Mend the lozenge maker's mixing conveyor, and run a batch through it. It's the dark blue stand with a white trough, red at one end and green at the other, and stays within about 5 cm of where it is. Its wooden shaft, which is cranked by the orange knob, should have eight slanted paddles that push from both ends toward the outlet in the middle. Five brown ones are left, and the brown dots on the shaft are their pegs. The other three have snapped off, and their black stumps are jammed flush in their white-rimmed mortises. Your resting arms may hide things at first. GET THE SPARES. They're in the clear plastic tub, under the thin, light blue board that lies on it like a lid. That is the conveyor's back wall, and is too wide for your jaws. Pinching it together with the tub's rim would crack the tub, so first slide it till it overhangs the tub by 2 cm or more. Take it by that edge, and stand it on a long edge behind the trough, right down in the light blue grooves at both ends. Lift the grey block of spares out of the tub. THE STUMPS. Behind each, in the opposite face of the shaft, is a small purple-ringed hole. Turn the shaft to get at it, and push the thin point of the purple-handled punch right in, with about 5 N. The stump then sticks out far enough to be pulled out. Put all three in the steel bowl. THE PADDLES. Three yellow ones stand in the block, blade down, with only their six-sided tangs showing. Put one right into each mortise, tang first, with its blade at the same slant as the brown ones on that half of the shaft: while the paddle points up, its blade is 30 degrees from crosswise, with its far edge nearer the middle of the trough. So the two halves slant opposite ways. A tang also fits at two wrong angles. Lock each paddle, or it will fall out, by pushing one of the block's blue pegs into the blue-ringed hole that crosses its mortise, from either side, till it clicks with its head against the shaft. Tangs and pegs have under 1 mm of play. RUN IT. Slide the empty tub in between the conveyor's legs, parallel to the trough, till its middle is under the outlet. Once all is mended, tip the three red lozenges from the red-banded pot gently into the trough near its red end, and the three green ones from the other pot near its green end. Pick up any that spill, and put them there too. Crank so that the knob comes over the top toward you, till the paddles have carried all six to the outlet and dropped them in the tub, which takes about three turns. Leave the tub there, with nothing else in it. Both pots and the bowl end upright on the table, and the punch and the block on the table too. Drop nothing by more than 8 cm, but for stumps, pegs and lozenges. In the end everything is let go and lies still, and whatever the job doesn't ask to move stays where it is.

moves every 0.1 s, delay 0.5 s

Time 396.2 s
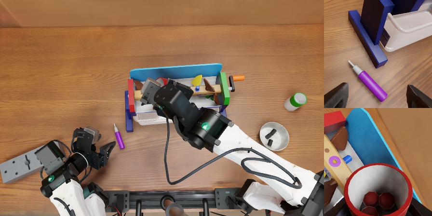C571 R501660320474560576545438564050 L451696287548557567587476457060

R500498498
R500498499
R500497499
R500497499
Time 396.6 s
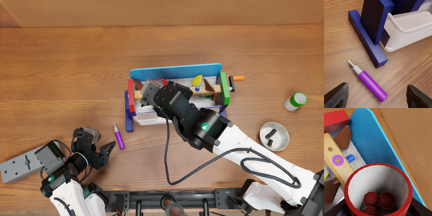C571 R500661320474561575543438565051 L451696287548557567587476457060

R501497500
R501497500
R501497500
R501497500
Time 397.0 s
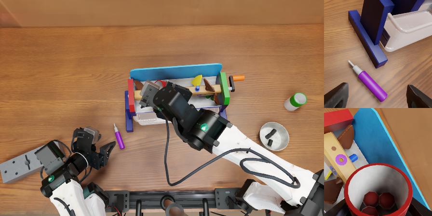C571 R500662319473561575543438566051 L451696287548557567587476457060

R501498500
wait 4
R495491501504501492490
R490481501507501483490
R487480503509502476490
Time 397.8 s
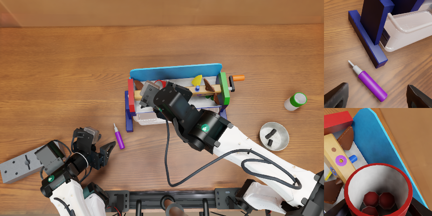C571 R500661319473560575543438565051 L451696287548557567587476457060

R488484507511503474490
R493492508510504472490
R495494508510505472490
R496491508511504474490
R496490508511504475490
R498491508509504478490
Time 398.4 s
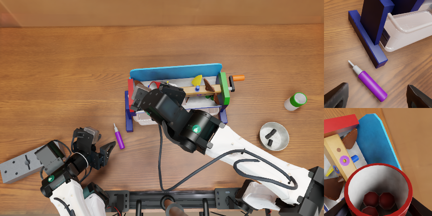C571 R497657317481562576531430564051 L451696287548557567587476457060

R497491508509503481490
R497492507508503483490
R497492506507503483490
R496493506507502483490
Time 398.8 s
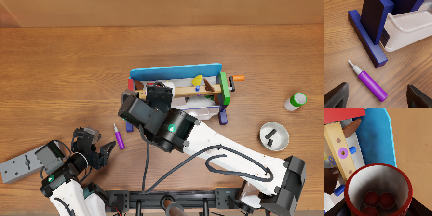C571 R495658316499560580509420560051 L451696287548557567587476457060

R495494506507502484490
R494494506507502483490
R494494505507502483490
R493495505508502484490
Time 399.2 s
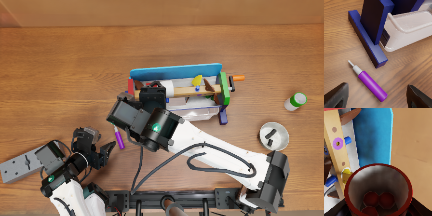C571 R494656316511555583494417556050 L451696287548557567587476457060

R493494505508502486490
R493494506508502487490
R493494506508502488490
R495500505507501486490
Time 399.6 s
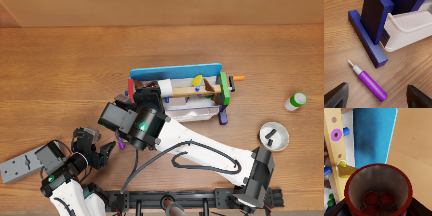C571 R494655316520551584480418554051 L451696287548557567587476457060

R496506503506501484490
R496505503506501488490
R494502505506501494490
R494498505506501497490
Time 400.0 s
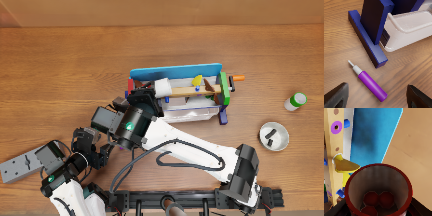C571 R493655316527546585468421553050 L451696287548557567587476457060

R495496504506500498490
R495498504505500498490
R496500504504500497490
R496501503503500497490
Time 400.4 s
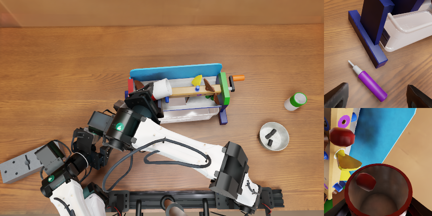C571 R493657316533541585458426552050 L451696287548557567587476457060

R497501502
R498499501
R500497501
hold
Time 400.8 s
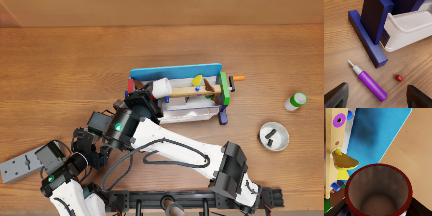C571 R493656317533538586457425550050 L451696287548557567587476457060

hold
hold
hold
R510502501497501517490 L506494503493497504500
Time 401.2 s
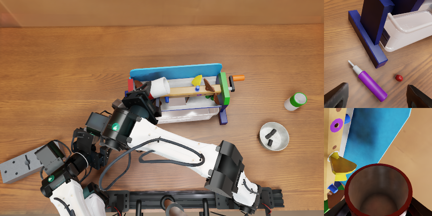C571 R492656317534536587456424548051 L451696287548557567587476457060

R520505503494502533490 L512489506486494508500
R530505500488500547490 L514493505476488510500
R535500500485498554490 L509500505469479511500
R532502498484496558490 L506509503468472512500
R527511496483494558490 L504512504470468514500
R528511497486496549490 L505508507480466515500
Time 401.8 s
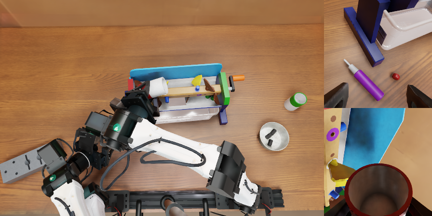C571 R490659318527540588470417547050 L456696286550561561586476454060

R530505498490499541490 L508504510489465515500
R534494501495504531490 L506510505499464516488
R539487504499508524490 L504515502508464517488
R548486509503513521490 L504513506518464516486
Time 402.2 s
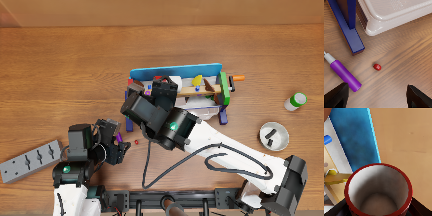C571 R503655322498553585527419552050 L466698284538583540591473468060

R556489512505516520490 L501514507523464516491
R571494516507520521490 L495515512524467513492
R579497518509523523490 L492515516524472510500
R585502519509525524490 L486517519520478506500
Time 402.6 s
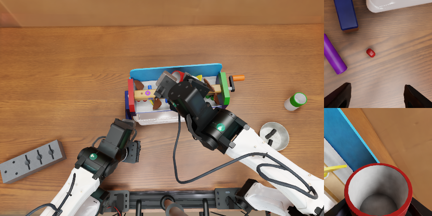C571 R515653324486554583553434552050 L473703282520592533598484487051

R585506519510524525490 L483518518515485503500
R576518520508522524490 L483511513510490503500
R566529520505519522490 L484505508506494505500
R556538518504515520490 L487500506505496505500
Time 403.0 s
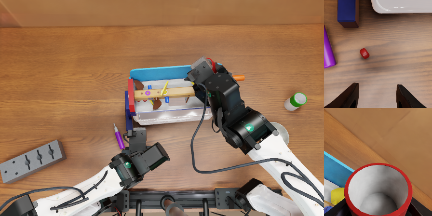C571 R541647332500542591579444526050 L480710281494586550599500512037

R552546517504514519490 L488500505504497504500
R545552512504512518490 L489500505504497504500
R541556510504511517490 L489500505504497504500
R535565508503509515490 L492499504503498504500
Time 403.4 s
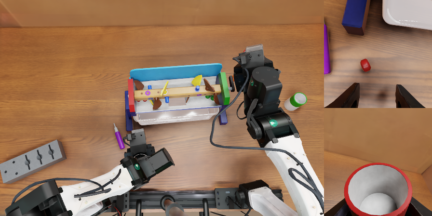C571 R571648340523531592592462489050 L479715284489581557598497522037

R530571506502508513490 L494500502502499503500
R526580503501506512490 L497500501
R525584501501506512490
R522577505502505511490
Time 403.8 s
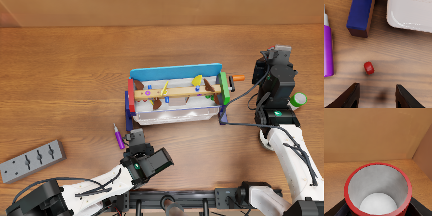C571 R590660346537528588592478468050 L477715285487580558597498523037

R519568509503504510490
R511559507503501508490
R504555504502500507490
R500547502501498505490
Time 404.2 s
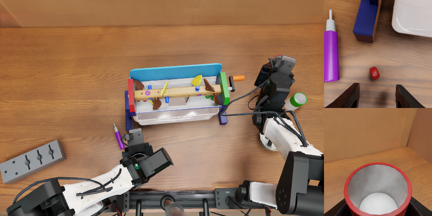C571 R601681350546526585589490455050 L476715286485579560597500524037

R499542502500497504490
R498524502501497502490
R498509502501497502490
R498497503503497502490
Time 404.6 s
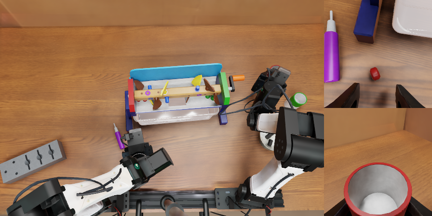C571 R606702353549526583586497450050 L476715286485578560597500524037

R498497503502497502490
R498497502502497502490
R498497502502497501490
R499498501502497501490
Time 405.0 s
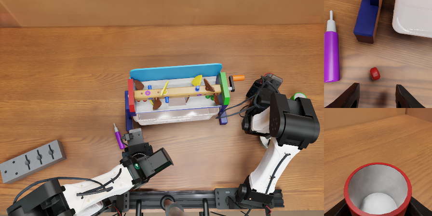C571 R606714353549529582586498449050 L476715286485578560597500524037

R499498501
hold
hold
hold
